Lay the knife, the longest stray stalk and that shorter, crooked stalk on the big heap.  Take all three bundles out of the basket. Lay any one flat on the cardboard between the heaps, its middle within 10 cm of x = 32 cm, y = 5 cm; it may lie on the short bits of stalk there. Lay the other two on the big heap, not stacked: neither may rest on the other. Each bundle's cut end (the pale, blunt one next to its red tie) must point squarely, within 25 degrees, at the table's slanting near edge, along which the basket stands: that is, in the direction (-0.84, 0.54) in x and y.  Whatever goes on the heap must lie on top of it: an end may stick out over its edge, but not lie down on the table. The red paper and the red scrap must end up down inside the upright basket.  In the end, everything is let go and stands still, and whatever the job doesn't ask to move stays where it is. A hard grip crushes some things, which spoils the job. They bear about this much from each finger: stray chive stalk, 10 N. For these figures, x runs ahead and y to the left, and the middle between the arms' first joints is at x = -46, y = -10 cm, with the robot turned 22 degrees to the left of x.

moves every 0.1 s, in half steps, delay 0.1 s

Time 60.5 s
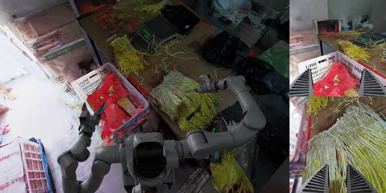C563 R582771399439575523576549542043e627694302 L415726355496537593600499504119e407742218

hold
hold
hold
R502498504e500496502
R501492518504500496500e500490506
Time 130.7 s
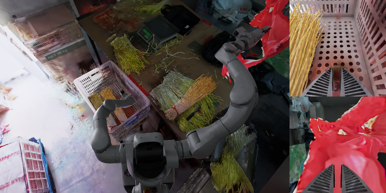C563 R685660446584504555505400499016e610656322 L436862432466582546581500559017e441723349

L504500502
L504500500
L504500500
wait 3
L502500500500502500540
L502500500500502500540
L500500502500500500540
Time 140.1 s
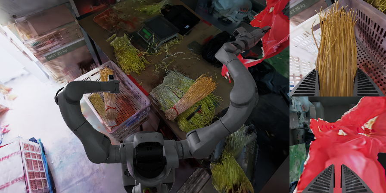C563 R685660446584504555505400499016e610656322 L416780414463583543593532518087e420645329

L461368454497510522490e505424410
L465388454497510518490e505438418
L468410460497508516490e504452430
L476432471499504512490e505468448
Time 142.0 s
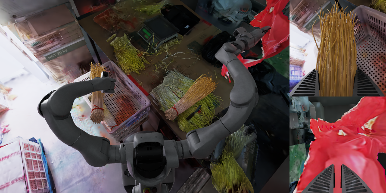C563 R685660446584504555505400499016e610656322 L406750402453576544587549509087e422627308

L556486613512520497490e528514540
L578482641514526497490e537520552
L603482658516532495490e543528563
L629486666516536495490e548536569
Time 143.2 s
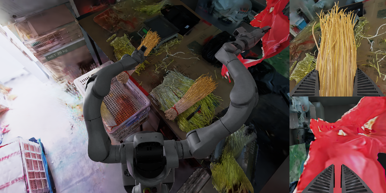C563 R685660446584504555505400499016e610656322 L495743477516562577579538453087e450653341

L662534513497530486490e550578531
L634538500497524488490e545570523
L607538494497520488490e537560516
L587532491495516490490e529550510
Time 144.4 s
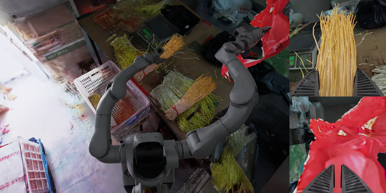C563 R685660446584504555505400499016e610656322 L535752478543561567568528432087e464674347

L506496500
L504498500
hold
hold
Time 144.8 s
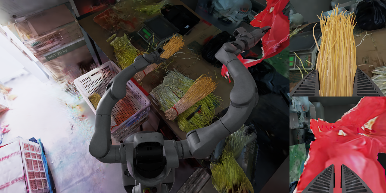C563 R685660446584504555505400499016e610656322 L536752478543560567568527432087e464674347

hold
L502520502e504514502
L499576510e514552509
L495640510e525596511
L494680498e532622506
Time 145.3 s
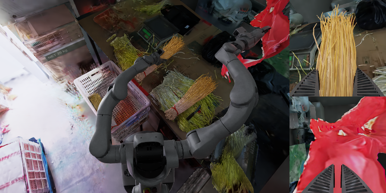C563 R685660446584504555505400499016e610656322 L536760480544559568568527432086e466680348

L503670484e530616498
L509618480e522582493
L505560486e510538495
L502518494
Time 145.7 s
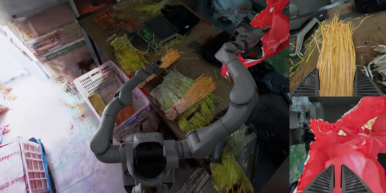C563 R685660446584504555505400499016e610656322 L536787478544560567568527432086e471699348

hold
L494504500
L494500502
L494500502
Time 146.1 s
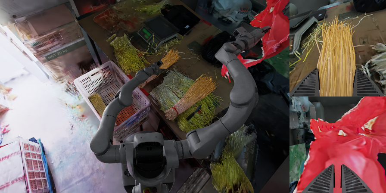C563 R685660446584504555505400499016e610656322 L537788477544560567568526431086e471700348

L496500502
L496500502
hold
hold
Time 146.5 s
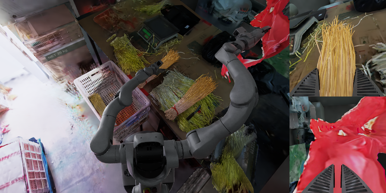C563 R685660446584504555505400499016e610656322 L536788477544560567568527431086e470699348

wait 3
L500502500500500500517
L500502500500500500517
L500502500500500500516
L502506496
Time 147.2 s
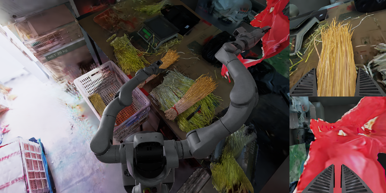C563 R685660446584504555505400499016e610656322 L536787478544560567568527432099e470699348

L502506496
L502504496
L502504498
hold
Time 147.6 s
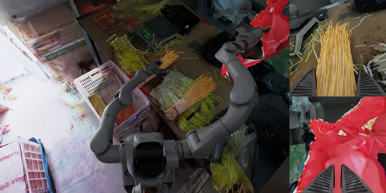C563 R685660446584504555505400499016e610656322 L536787478544560567568527432100e470699348

hold
hold
hold
L496492500e492488504
L490468501e475462511
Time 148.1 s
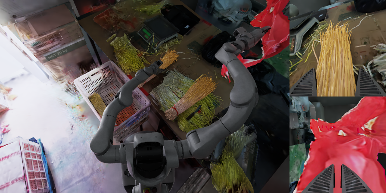C563 R685660446584504555505400499016e610656322 L537787478544560567568527432101e470698348

L480432505e457432514
L476402503e445410513
L476388497e442402505
L480398491e448414499
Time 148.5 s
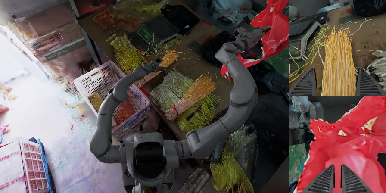C563 R685660446584504555505400499016e610656322 L534775477544560566567527431101e463687350

L486426493e464442496
L492464500e484474497
L496488502
L498496500
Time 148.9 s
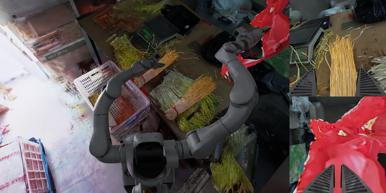C563 R685660446584504555505400499016e610656322 L532764475544560567567528431101e457677350

L498496500
L500496502
L500496502
L500496502
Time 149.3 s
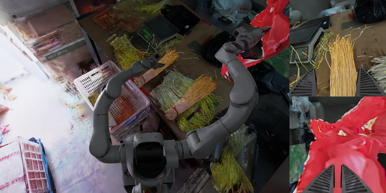C563 R685660446584504555505400499016e610656322 L532764475544560567567527431101e456677350

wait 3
L492496504502498498500e496498500
L469490514504490494500e480492501
L435482524505480488500e458484502
L392480532505470482500e436478500
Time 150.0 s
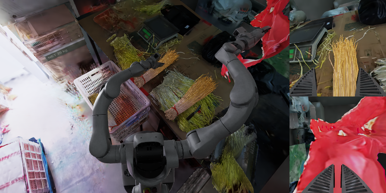C563 R685660446584504555505400499016e610656322 L528763477542558570572526436101e453675350

L344482533505456476500e420472495
L296490523502442472500e408468489
L258502500498432472500e401466482
L229522469493424474500e399468474
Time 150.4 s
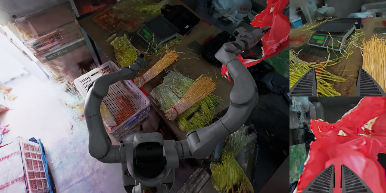C563 R685660446584504555505400499016e610656322 L494762482524552582593513465101e439671349

L223542432489420475500e404472468
L241556399485424479500e412478465
L282558383485432483500e424484466
L338550391487446487500e443490473
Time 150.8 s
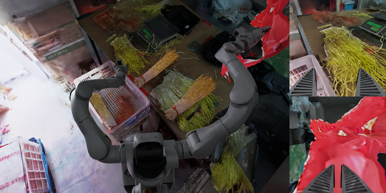C563 R685660446584504555505400499016e610656322 L440773466486558580598498518101e421666344

L406532427490468491500e465494482
L464510470496488496500e484498491
L490500493
L496502498
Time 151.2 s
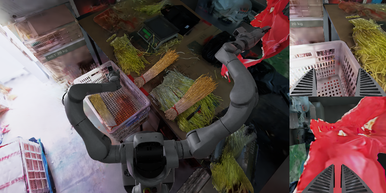C563 R685660446584504555505400499016e610656322 L424778454474564573593495537101e415664340

L496502498
hold
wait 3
L484548473492494504500e509516513
L442658399473482511500e526556534
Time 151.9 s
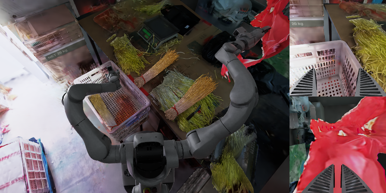C563 R685660446584504555505400499016e610656322 L422779453473564572592495538101e415666341

L395766300455470519500e543604553
L430686350467480514500e530578538
L428672322465480518500e534590532
L398670282462476526500e540606528
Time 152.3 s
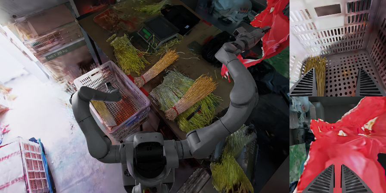C563 R685660446584504555505400499016e610656322 L406817424456575550584515552101e420680347

L429620338473486520500e529580520
L473560412485494511500e520548509
L488526461494496506500e510522505
L493514480
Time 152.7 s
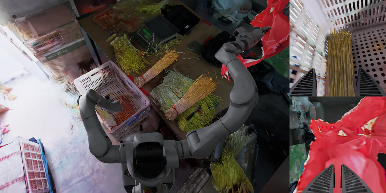C563 R685660446584504555505400499016e610656322 L393837396443575533576533557101e425692351

hold
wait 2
L498500496
L494500492
L495500488
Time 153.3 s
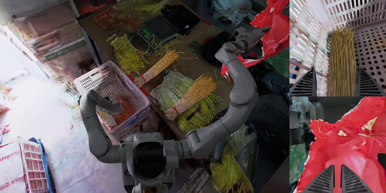C563 R685660446584504555505400499016e610656322 L392837395442575532575534557101e425694351

L495500490e474502493
L496498494e472502492
L495504488
L495504486
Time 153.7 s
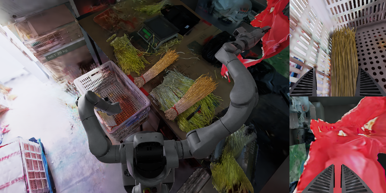C563 R685660446584504555505400499016e610656322 L391837394442575533575534557101e422694350

L495504484
L493504484
L493504482
L491504481
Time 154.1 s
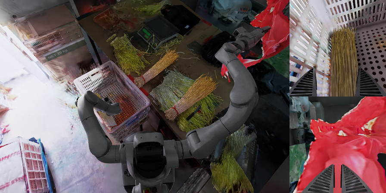C563 R685660446584504555505400499016e610656322 L391837394442575533575533557101e421694350

L491504481
L489504479
L489504479
L489504479
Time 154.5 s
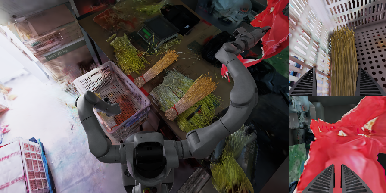C563 R685660446584504555505400499016e610656322 L391837393443575534576533557101e421694350

L487504479
L487504479
L487504479
L487504477
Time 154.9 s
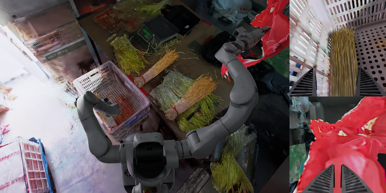C563 R685660446584504555505400499016e610656322 L391837392443575534576533557101e421694349

L487504477
L489504481
L489504483
L491504483
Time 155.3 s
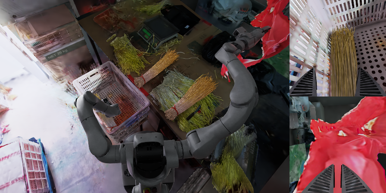C563 R685660446584504555505400499016e610656322 L390837391443575534576533557101e420694349

L491504483
L491504483
L491504483
L491504483
L491504483
L491504483
L491504483
L491504483
L491504483
L491504483
L489504481
L487504479
L487504477
L487504477
L489504477
L489504477
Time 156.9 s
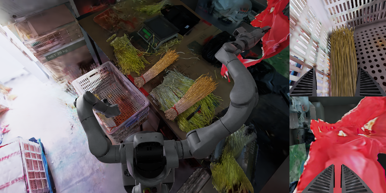C563 R685660446584504555505400499016e610656322 L390837390443575534576533557101e420694349

L489504479
L489504479
L489504479
L489504479
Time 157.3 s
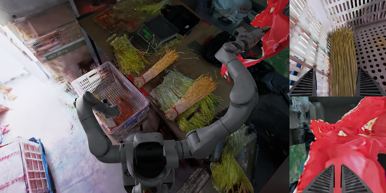C563 R685660446584504555505400499016e610656322 L389837389443575534576533557101e420694349

L489504479
L489504477
L489504477
L489504477
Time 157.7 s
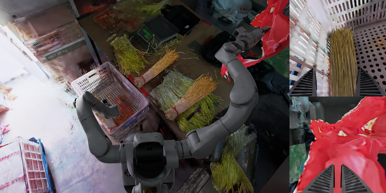C563 R685660446584504555505400499015e610656322 L389837389443575534576533557101e419694349

L489504481
L491504483
L491504483
L491504483
L491504483
L491504483
L491504483
L491504483
L491504483
L491504483
L491504483
L491504483
L491504483
L491516487e500512500
L490546497e508542502
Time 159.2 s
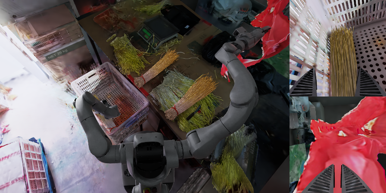C563 R685660446584504555505400499015e610656322 L388837388443575534576533557101e419695349

L490584505496496502500e520576505
L487628511496494502500e532618504
L498628492494496500500e532614496
L507578488e520570495
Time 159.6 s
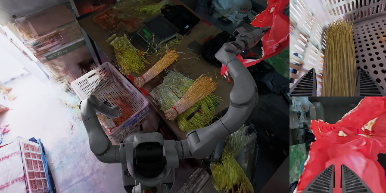C563 R685660446584504555505400499015e610656322 L387851391441574531574534559101e422706349

L505538490e510532497
L504514494
L504504498
L504502500
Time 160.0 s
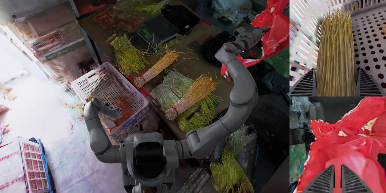C563 R685660446584504555505400499015e610656322 L387858390441575530573534559101e425714349

L504502500
hold
hold
hold
L500502498500498500488
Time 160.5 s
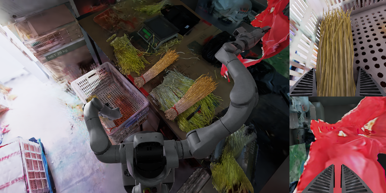C563 R685660446584504555505400499015e610656322 L387859389441575530574534559101e425714349

L498502498500498500488
L496502498500500500494
L500504500e484506493
L498504498e482508493
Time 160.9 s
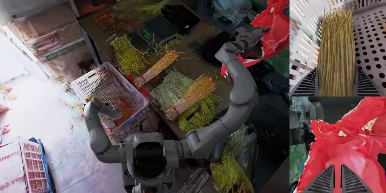C563 R685660446584504555505400499015e610656322 L387859389441575529573534559089e424714349

L494506496
L496504496
L498504498
L500504500500502500460
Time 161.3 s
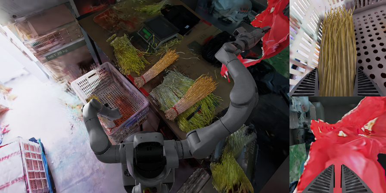C563 R685660446584504555505400499015e610656322 L386859388441575529573534560089e423715348

L500502500500502500460
L500502500500502500460
L500502500500502500460
L500500500500500500460
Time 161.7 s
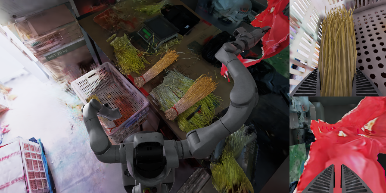C563 R685660446584504555505400499015e610656322 L386859388441575529573534559081e422715348

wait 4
L504496506500502500490e500496502
L517480521500504498490e504480506
L536458544500508496490e507456512
L550430567502512496490e511430517
L555402581502514498490e515408515
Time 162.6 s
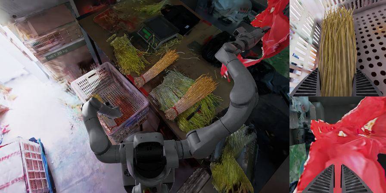C563 R685660446584504555505400499015e610656322 L391855393444577531576533555081e423709349

L561380586502518498490e519388513
L565358588502522500490e522372505
L565338582502524502490e524358493
L560322572504524506490e527350480
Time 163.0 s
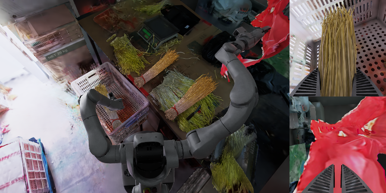C563 R685660446584504555505400499015e610656322 L405833407451578538584532543081e427688350

L547312557503524510490e530346466
L536308540501524514490e531346448
L521306521501522518490e532350434
L508312504503520520490e533360420
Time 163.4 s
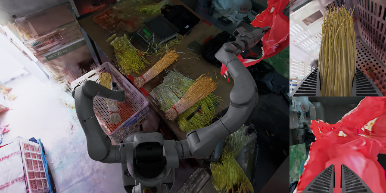C563 R685660446584504555505400499015e610656322 L415800415453575546588538527081e432660343

L495320488503518522490e533372410
L485332475503514522490e532386402
L478346469503512522490e530402400
L472364464503508522490e528420403
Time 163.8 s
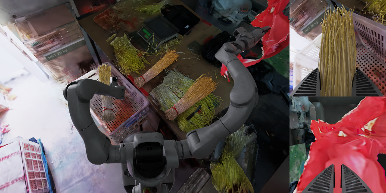C563 R685660446584504555505400499015e610656322 L415769410450569552585550515081e438637327

L468384462503506520490e525436413
L470404466503502518490e520452425
L476428473503500514490e515466443
L485452485504500508490e510480463
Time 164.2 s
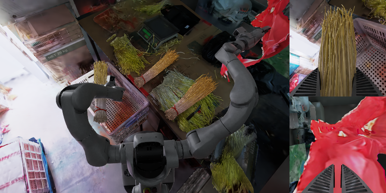C563 R685660446584504555505400499015e610656322 L410750403444563554579560512081e442625312

L490474495e505490480
L492486500
L494492500
L496494500
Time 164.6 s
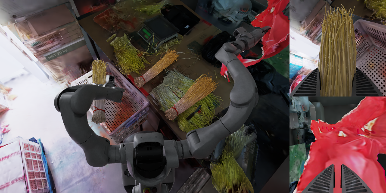C563 R685660446584504555505400499015e610656322 L409746401443561555578562511081e443623308

L496494502
L496492502
L496492502
L496494504
L498496502
hold
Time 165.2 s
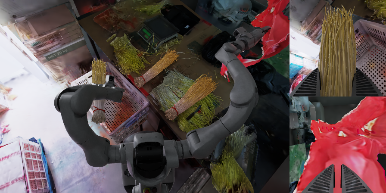C563 R685660446584504555505400499015e610656322 L409746401443561555577562512081e443623308

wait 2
L510500509500502500490e504502504
L536502532498512502490e509508515
L577510560498524504490e518516529
L621518585496536506490e528524544
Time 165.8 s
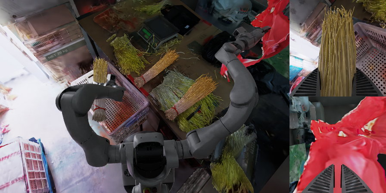C563 R685660446584504555505400499015e610656322 L413745405445560558577563509081e444624310

L663528597494544506490e535534554
L703538600492550504490e541544562
L739548590492554502490e546554567
L770554571492556500490e548564569
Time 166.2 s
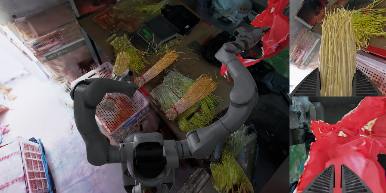C563 R685660446584504555505400499015e610656322 L449749425464560571574565483081e451631320

L790558546492556496490e550572569
L795554519491552489490e548578565
L789546494491548485490e547584559
L772534477491540481490e545588553
